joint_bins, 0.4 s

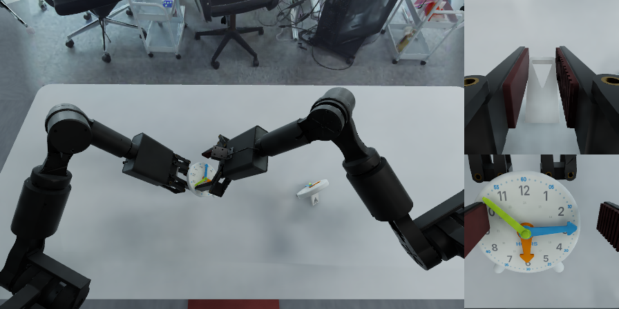R joints -47 87 82 -87 50 86 -35, 470 99 129, 8 64 -76, 99 -12 0, 86. L joints 42 97 -95 -84 -43 105 -130, 456 111 69, -6 -60 -80, 100 -8 -1, 22. Camera 208 24 740, 46 -1 -89, 0 -100 1

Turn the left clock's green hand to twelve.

142 131 129 148 127 126 123 255 128 128 128 128 128 128 128 0
